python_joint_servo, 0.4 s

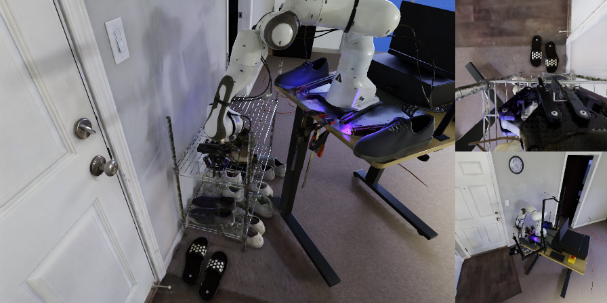R joints -19 83 7 -86 47 166 64, 536 -118 -301, 10 26 -96, 79 -60 -8, 24. Camera 827 752 570, -29 -73 -62, -93 37 0
arm.servo_j([-0.332, 1.445, 0.116, -1.498, 0.827, 2.889, 1.119])
arm.gripper.move(0.024)

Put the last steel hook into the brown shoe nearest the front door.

arm.servo_j([-0.293, 1.485, 0.103, -1.440, 0.820, 2.881, 1.160])
arm.gripper.move(0.023)
